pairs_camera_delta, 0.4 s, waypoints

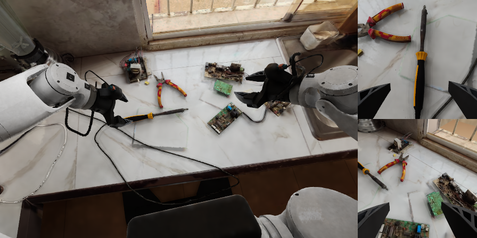R 208 -101 626, -60 -20 77, 62 -72 30, 69. L -186 -30 701, 46 19 87, 27 90 -34, 90. Camera 733, 0 -38 -92

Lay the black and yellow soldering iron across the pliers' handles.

R: position x=+0 y=+0 z=+0 grip=+1 | L: position x=+44 y=+13 z=+37 rotation rx=-2.4 ry=-0.1 rz=+5.4
